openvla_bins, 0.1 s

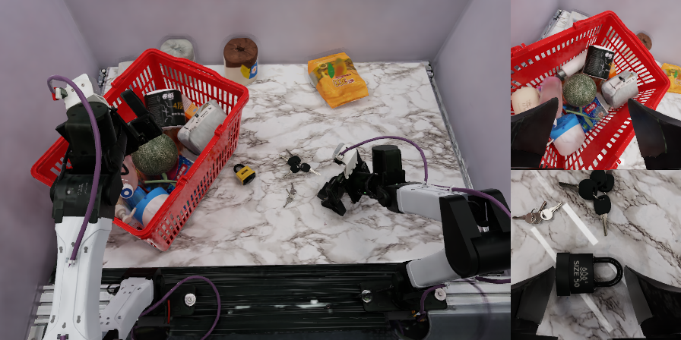R 220 48 1024, -67 -10 74, 57 -71 42, 103. L -263 -90 747, -18 -61 77, 90 -42 -13, 104. Camera 938, 0 -49 -87

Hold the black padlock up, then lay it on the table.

128 122 115 127 128 128 254 137 124 129 134 128 139 255
